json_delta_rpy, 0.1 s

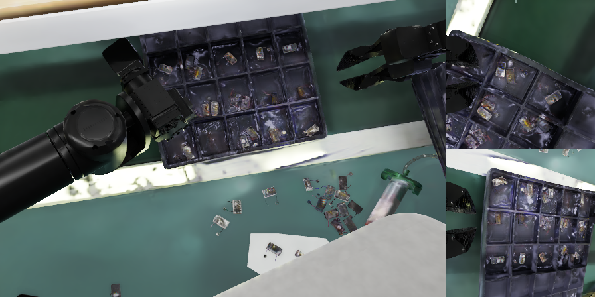R 518 -253 153, 25 49 -84, 94 10 34, 20. L 486 86 103, 28 -9 -95, 41 -89 21, 20. Camera 151 50 861, 33 -5 -94, -16 -99 0

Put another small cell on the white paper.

{"left": {"position": {"x": -5.7, "y": 0.3, "z": -2.7}, "rotation": {"roll": 0.7, "pitch": 0.2, "yaw": -1.2}, "grip": 0.21}}
